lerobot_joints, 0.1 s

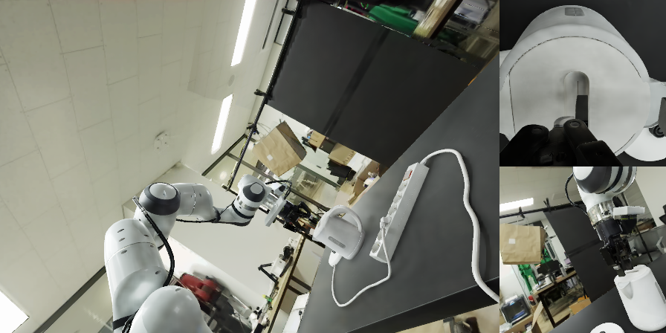R joints 21 33 1 -94 6 128 -5, 630 268 185, -4 7 -100, -39 92 8, 54. Camera -46 -571 345, 68 71 17, 46 -23 -86
{"j1.pos": 20.9, "j2.pos": 33.2, "j3.pos": 0.9, "j4.pos": -94.3, "j5.pos": 6.1, "j6.pos": 128.1, "j7.pos": -5.2, "grip.pos": 61}

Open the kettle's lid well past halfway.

{"j1.pos": 20.8, "j2.pos": 35.3, "j3.pos": 1.0, "j4.pos": -93.1, "j5.pos": 6.1, "j6.pos": 129.2, "j7.pos": -5.5, "grip.pos": 61}
